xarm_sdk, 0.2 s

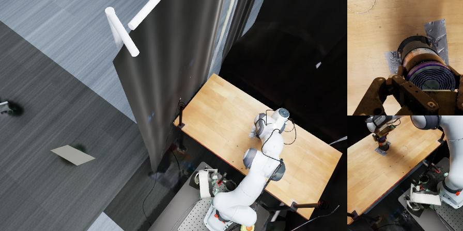R 665 113 94, 0 0 -100, 0 100 0, 72. Camera -253 241 1870, 28 25 -93, 66 -75 0
arm.set_servo_cartesian([665.0, 113.1, 93.7, 179.8, 0.1, 179.8])
arm.set_gripper_position(719)

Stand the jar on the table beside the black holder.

arm.set_servo_cartesian([666.0, 113.0, 114.8, 179.8, 0.1, 179.8])
arm.set_gripper_position(314)
